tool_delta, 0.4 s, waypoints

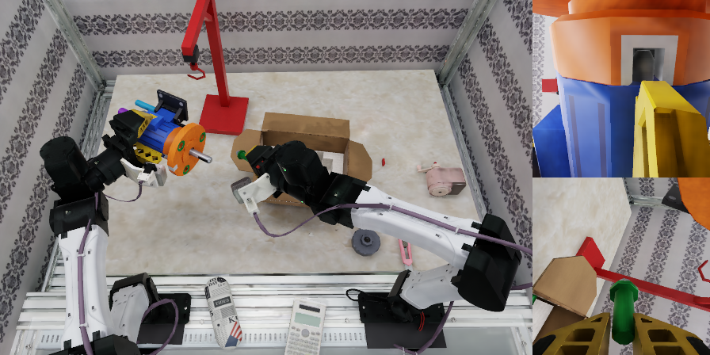R -44 691 437, -65 40 65, -33 -92 24, 12. L -250 626 457, 59 15 79, -7 99 -13, 86. Camera 956, -2 87 49, 100 2 0

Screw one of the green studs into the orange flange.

R520551489462513484488 L500500501500500500460
